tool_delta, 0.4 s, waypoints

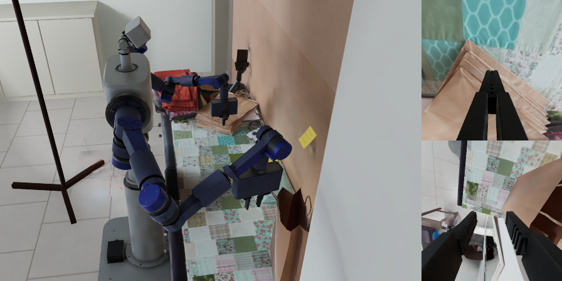R 136 920 979, -6 100 6, 93 4 36, 34. L 73 1240 1984, 0 100 1, -98 0 -21, 0. Camera 1311, 0 56 83, 100 0 0

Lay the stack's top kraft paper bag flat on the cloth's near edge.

R500501502500500500501 L500500500500500500552
